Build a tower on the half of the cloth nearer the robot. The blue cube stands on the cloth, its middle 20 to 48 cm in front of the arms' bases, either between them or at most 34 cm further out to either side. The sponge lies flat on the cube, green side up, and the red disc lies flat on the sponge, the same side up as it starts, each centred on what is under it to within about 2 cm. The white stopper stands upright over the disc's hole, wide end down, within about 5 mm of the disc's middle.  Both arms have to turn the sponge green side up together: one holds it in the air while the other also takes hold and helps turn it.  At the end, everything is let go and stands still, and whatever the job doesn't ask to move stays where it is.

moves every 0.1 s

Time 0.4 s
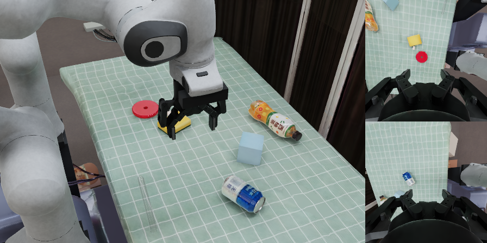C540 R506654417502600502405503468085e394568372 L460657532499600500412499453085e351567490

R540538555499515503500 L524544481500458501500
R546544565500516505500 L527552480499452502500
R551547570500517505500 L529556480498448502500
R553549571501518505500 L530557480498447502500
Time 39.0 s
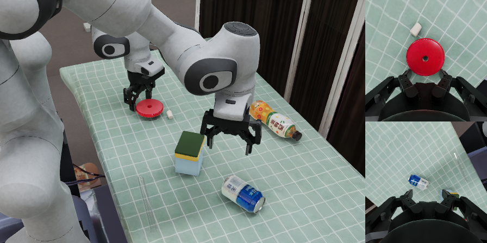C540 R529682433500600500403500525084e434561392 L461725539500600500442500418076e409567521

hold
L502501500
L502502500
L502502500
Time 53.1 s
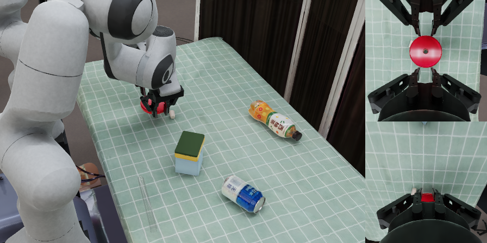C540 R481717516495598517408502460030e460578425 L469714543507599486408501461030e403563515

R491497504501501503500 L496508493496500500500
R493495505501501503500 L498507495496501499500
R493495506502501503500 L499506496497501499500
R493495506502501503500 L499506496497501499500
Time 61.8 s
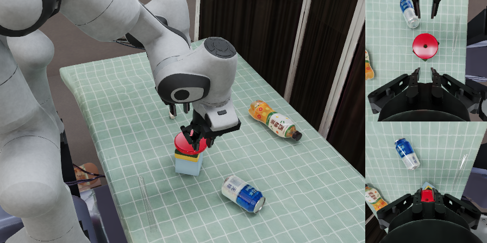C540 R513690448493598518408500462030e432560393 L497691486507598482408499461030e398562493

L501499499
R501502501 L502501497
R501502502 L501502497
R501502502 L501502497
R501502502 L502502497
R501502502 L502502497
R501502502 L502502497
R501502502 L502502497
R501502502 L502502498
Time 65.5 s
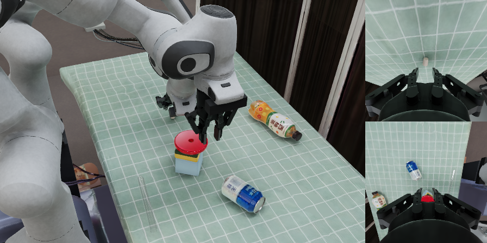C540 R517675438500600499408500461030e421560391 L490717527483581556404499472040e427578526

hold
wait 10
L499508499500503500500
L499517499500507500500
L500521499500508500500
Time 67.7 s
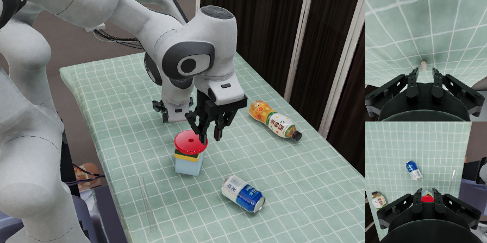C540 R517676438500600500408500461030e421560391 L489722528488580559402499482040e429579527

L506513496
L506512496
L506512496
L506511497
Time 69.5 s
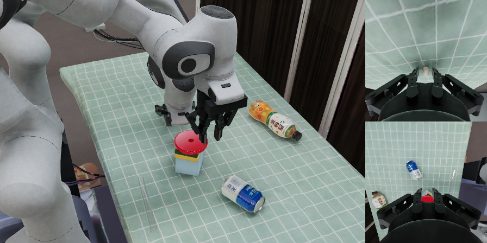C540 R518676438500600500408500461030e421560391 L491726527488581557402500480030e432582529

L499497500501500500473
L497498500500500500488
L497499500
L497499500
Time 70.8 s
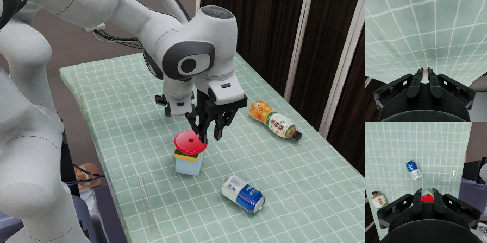C540 R518676438500600500408500461030e421560391 L490715528489580559402502480014e426575524

L498502498497500502490
L500502498
L501501498
L501501498
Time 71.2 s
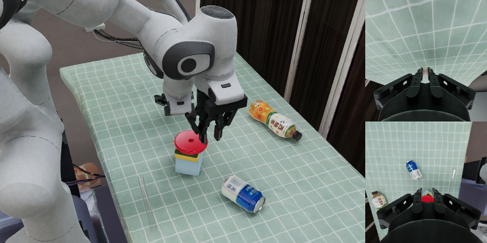C540 R518676438500600500408500461030e421560391 L490716528488581558402500480014e425575524

L501501498
hold
hold
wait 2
L502490497497501503490
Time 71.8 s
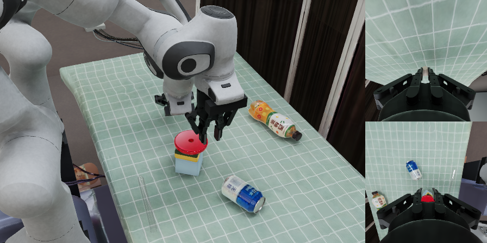C540 R518676438500600500408500461030e421560391 L490716527488581558402500481014e425575524

L504480494494502505490
L509460490489505509490
L514442489486508511490
L521438483480512515490
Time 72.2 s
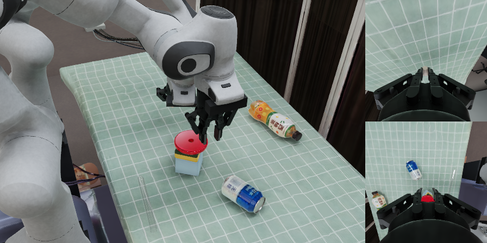C540 R518676438500600500408500461030e421560391 L490710522481586547402487484014e421573523

L525441477476515518490
L526459470472517520490
L527477464468517521490
L527494459464517521490
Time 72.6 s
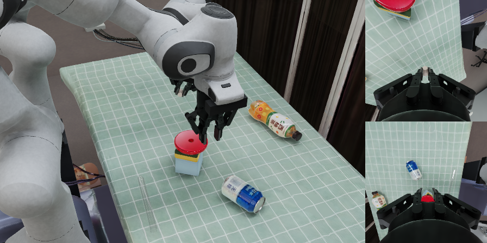C540 R518676438500600500408500461030e421560391 L498692513470592525406467511014e418571522

L528506455460516522490
L530513453457515521490
L531515452456515521490
L531515452455515519490
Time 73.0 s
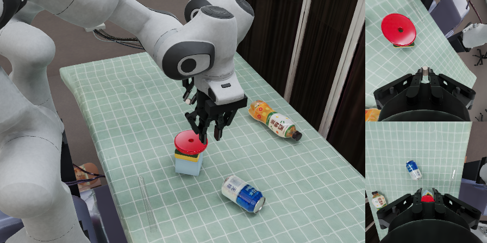C540 R518676438500600500408500461030e421560391 L504692502457590498416461539014e428581533

L531514453455514517490
L531512454455514515490e556583519
L530510455456513513490e553585507
L528506460460511511490
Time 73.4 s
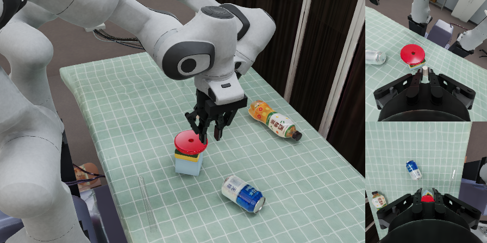C540 R518676438500600500408500461030e421560391 L513693487443573464430479569014e443603542

L526503464464510510490
L521501472471507508490
L517500478477506506490
L511501486486504505490
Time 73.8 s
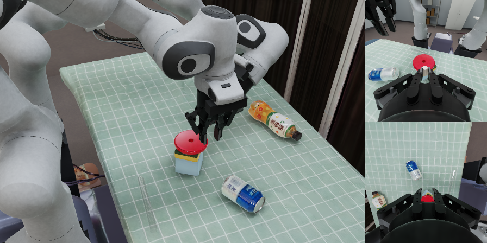C540 R517676438500600500408500461030e421560391 L518693479437558449436497577014e451618541

L505501493493502504490
L502502497497502504490
L499502499500502503490
L499503499500502503490
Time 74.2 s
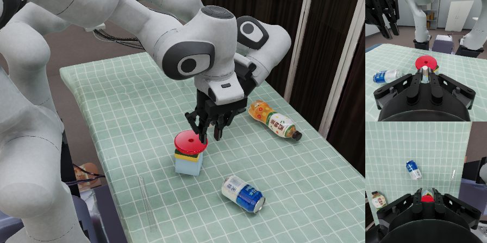C540 R517676438500600500408500461030e421560391 L520692478436554446437502577014e452622540

L498504498501501503490
L499505497501501503490
L499505498
L500505500
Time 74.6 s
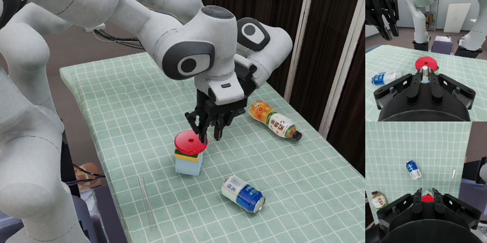C540 R517676438500600500408500461030e421560391 L520692477434553447438502578014e453623539

L501504502
L501502503
L500500503
L500499502
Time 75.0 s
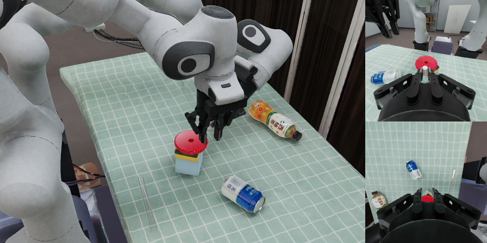C540 R517676438500600500408500461030e421560391 L520694477434552446437500578014e454625539

hold
hold
hold
hold
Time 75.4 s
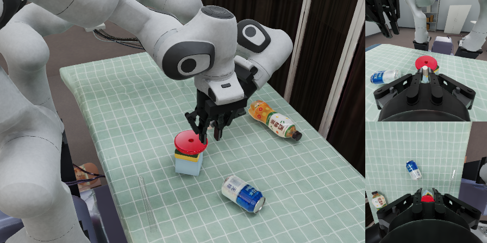C540 R517676438500600500408500461030e421560391 L520694477434552446437500578014e454625539

hold
hold
hold
hold
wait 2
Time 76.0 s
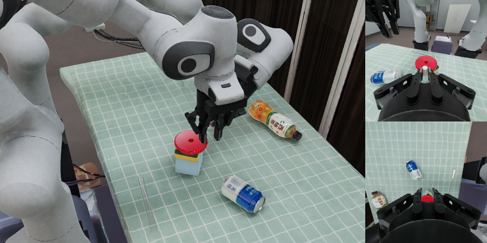C540 R517676438500600500408500461030e421560391 L520693477434553447437500578014e454624539

hold
L498501500
L498501500
L498501500
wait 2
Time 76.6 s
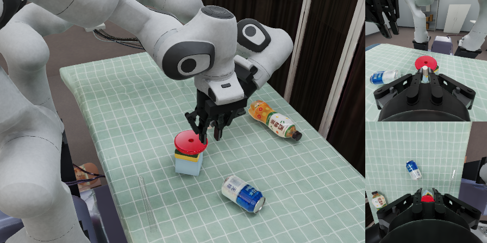C540 R517676438500600500408500461030e421560391 L520693477433553447438500578014e454624539

hold
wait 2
L492500495
L484499489
L475498481
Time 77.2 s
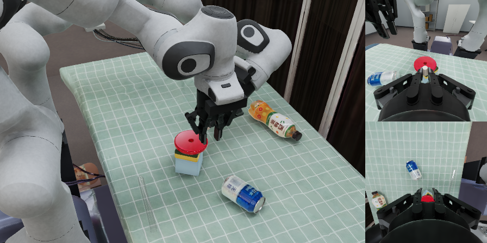C540 R517676438500600500408500461030e421560391 L518694476433553448438499579014e453623539

L468496474
L471495476
L475496480
L484498486
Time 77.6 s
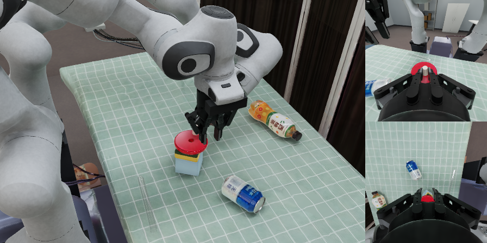C540 R517676438500600500408500461030e421560391 L509694470432554450440498580014e449618543

L492499489497497500490
L497500491497497500490
L501501492497497500490
L502501492497497500490
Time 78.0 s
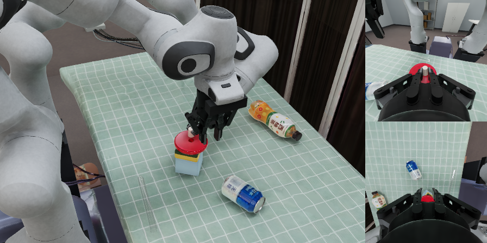C540 R517676438500600500408500461030e421560391 L507695470432554450440498580014e448617545

L503502492497497500490
L503502493497497500490
L504501494497497500490
L504500494497497500490
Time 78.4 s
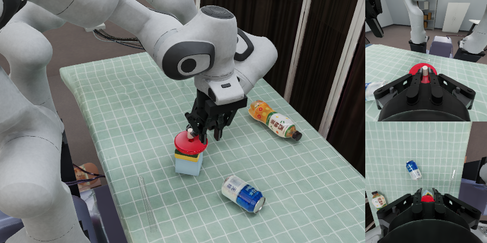C540 R517676438500600500408500461030e421560391 L506696469432554450439498580014e448617545

L505499494497497500490
L505499494497497500490
L505499494497497500490
L503498495497498501490
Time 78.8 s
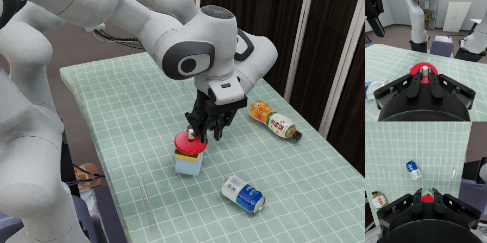C540 R517676438500600500408500461030e421560391 L507696469433555449439498579014e448617545

L502498495497498501490
L501499496497499501490
L501500498
hold
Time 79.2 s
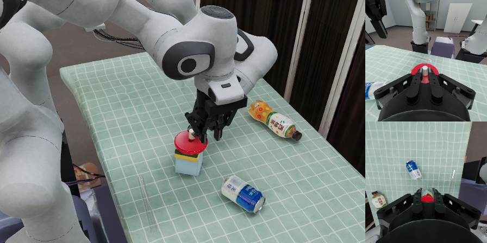C540 R517676438500600500408500461030e421560391 L507696468434553448438499578014e448617545

hold
hold
hold
hold
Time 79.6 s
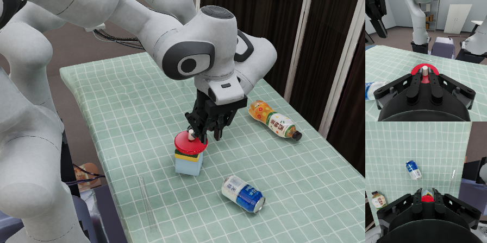C540 R517676438500600500408500461030e421560391 L507696468433552447437499578014e448618545

L502499500
L502498500
L502498500e501496497
L502498500500500499530
L502499501500500499530
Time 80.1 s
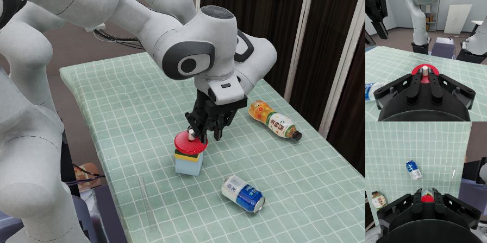C540 R517676438500600500408500461030e421560391 L507696467434552446437500578019e448618545

L501500501501500499530e500500499
L501500501501500500519
L506494505501501500506
L511488510
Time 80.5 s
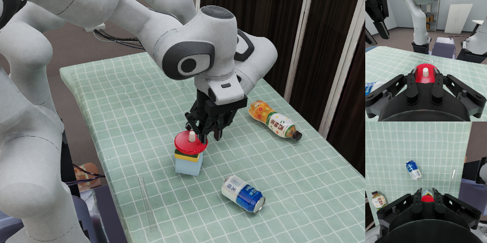C540 R517676438500600500408500461030e421560391 L508695468434552446437501578044e448617545

L515480514504501497500
L517474516506501495500
L512473513512502488500
L506473511518502482500
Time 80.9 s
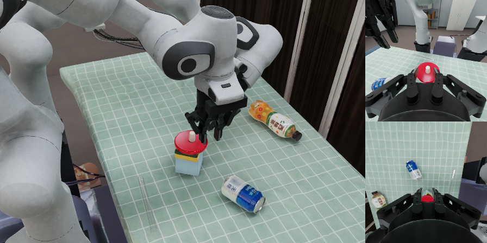C540 R517676438500600500408500461030e421560391 L514689470439558446436504577044e447614544

L501475509524502477500
L495477509528501474500
L489483511528501476500
L486488513526500479500
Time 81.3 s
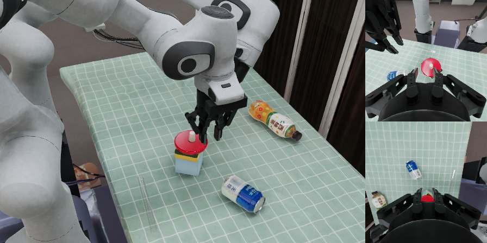C540 R517676438500600500408500461030e421560391 L518680470454577457437506578044e441600542

L486495514522500483500e462443481
L487499514518499487500e468455482
L489504513514499492500
L490506511510499495500
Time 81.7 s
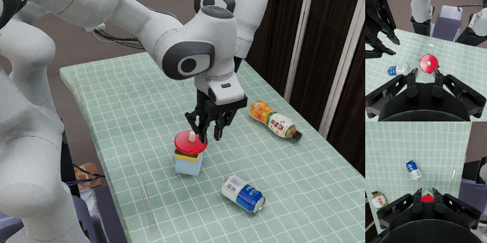C540 R517676438500600500408500461030e421560391 L516676471466589470438503578044e432587537

L492507509507499498500
L494508507505499499500
L494507507504499499500
L495507506504499499500
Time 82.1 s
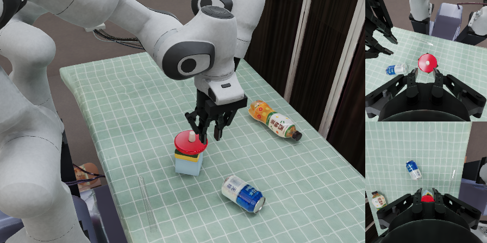C540 R517676438500600500408500461030e421560391 L516677472467590472438502578044e431585537

L495505505504499499500
L496502503503499499500
L498500501
hold
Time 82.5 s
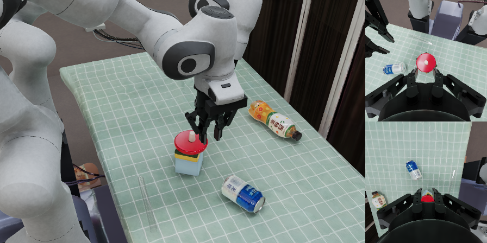C540 R517676438500600500408500461030e421560391 L515679473468591473437501578044e430585537

L500498501
hold
hold
hold
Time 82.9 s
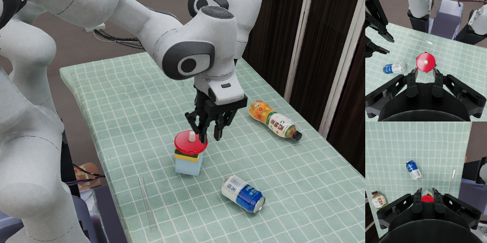C540 R517676438500600500408500461030e421560391 L515678473469591475437500578044e430584537

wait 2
L500504500497500505500
L500508500494500508500
L501515499488500516500
L502520496481501523500
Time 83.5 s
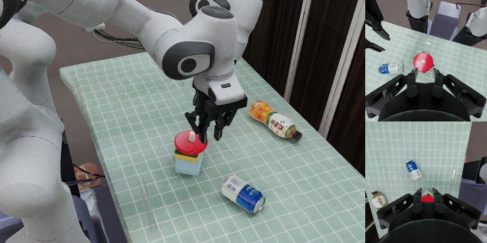C540 R517676438500600500408500461030e421560391 L513680476463589474436497577044e432587538

L505525492473501529500
L508530490468501533500
L504535484468500531500
L499538479471500528500
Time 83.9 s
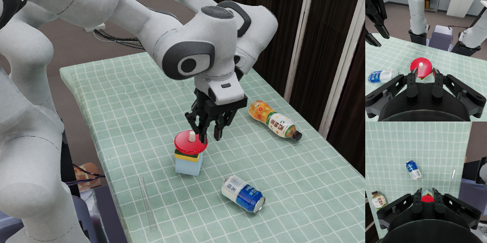C540 R517676438500600500408500461030e421560391 L512688476442569457437496577044e442603542

L493532475478500519500
L489522474485501512500
L491509479490502506500e509515495
L494500485494502503500e505502493
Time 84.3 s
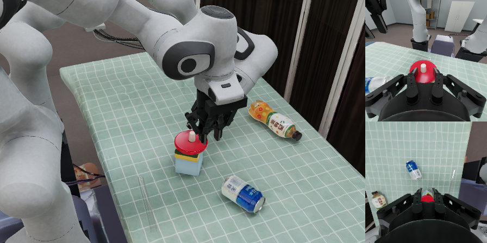C540 R517676438500600500408500461030e421560391 L509697470435555448436497577044e448616544

L496497489496502501500
L495499491496502501500
L495500493496501501500
L496500494496501501500
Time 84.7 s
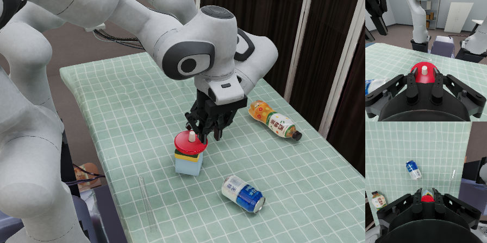C540 R517676438500600500408500461030e421560391 L508697469434554448437498578044e448616544

L497500495496501500500
L498500496496501500500
L498500496496501500500
L498500496497501500500
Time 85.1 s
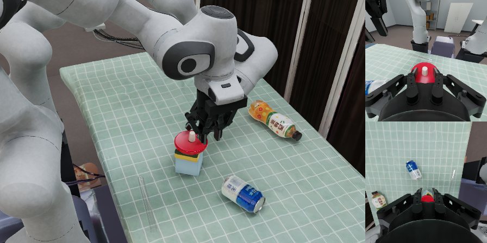C540 R517676438500600500408500461030e421560391 L508696468434554447437499578044e448616544

L498501497498501500467
L499501498499501500467
L500500499499501500469
L501500499500500500484
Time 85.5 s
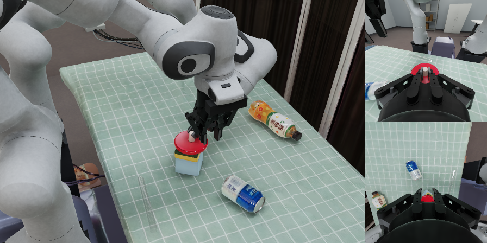C540 R517676438500600500408500461030e421560391 L507697468433553447438500578012e448615543

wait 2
L501499500
L501497500
L500496500
L500496499
L499496498
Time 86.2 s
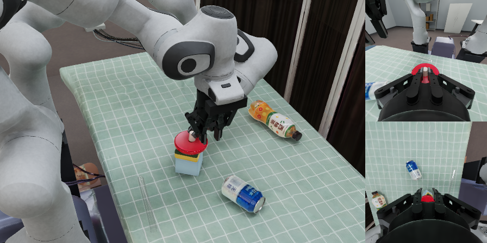C540 R517676438500600500408500461030e421560391 L507696468434553447438500578012e448615543

L497497497
L497498497
L497498497
L498499498
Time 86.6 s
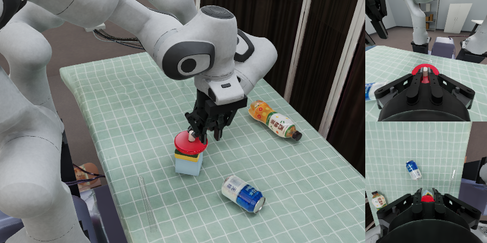C540 R517676438500600500408500461030e421560391 L507696467434553447438500578012e448614543

L498499498
L498499498
L498498498
L499498499
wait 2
